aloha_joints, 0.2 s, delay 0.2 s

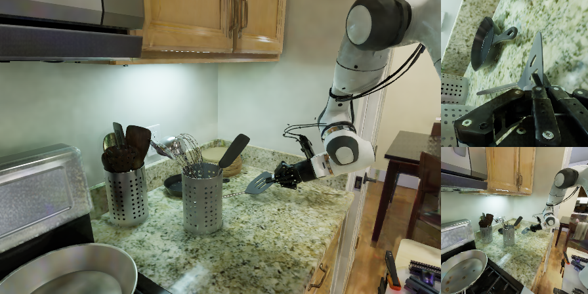R joints -20 33 -21 -127 112 115 94, 555 -258 64, 84 32 -43, -23 -51 -83, 3. Camera 119 559 493, 60 -74 -32, -77 -63 1
[-0.343, 0.570, -0.373, -2.220, 1.949, 2.005, 1.636, 0.04]

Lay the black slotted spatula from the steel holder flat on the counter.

[-0.368, 0.630, -0.354, -2.196, 1.998, 1.975, 1.638, 0.00]
